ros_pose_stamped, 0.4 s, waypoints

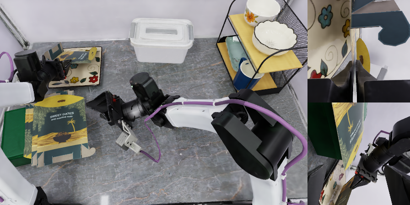R 285 170 133, -24 93 -27, -6 26 96, 84. L 519 330 92, 87 2 -50, 50 1 87, 2. Camera -2 -8 707, 49 1 -87, 0 -100 -1
right_pose: {position: {x: 0.2852, y: 0.1702, z: 0.1332}, orientation: {x: 0.095, y: -0.791, z: -0.600, w: 0.077}}
right_gripper: {position: 0.0840}
left_pose: {position: {x: 0.5188, y: 0.3297, z: 0.0924}, orientation: {x: 0.604, y: 0.620, z: 0.357, w: 0.351}}
left_gripper: {position: 0.0017}

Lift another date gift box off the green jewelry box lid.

right_gripper: {position: 0.0848}
left_pose: {position: {x: 0.5175, y: 0.3324, z: 0.0873}, orientation: {x: 0.600, y: 0.626, z: 0.358, w: 0.346}}
left_gripper: {position: 0.0000}
